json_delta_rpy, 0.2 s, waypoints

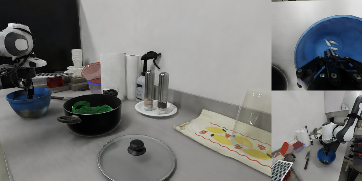R 417 305 80, -2 2 -100, 4 100 2, 5. Camera 239 -596 368, 68 68 -29, 71 -70 2

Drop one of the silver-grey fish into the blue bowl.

{"arm": {"position": {"x": 5.2, "y": -3.6, "z": 5.1}, "rotation": {"roll": -1.2, "pitch": -0.9, "yaw": -1.7}, "grip": 0.31}}
